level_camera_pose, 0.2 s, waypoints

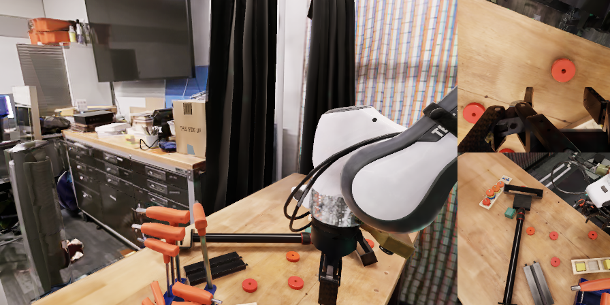R 171 383 406, 0 100 0, -38 0 -93, 52. Camera 475, -1 25 97, 100 2 0
R543596351500600500462500407052

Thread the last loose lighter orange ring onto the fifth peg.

R542601346500600500460500408052
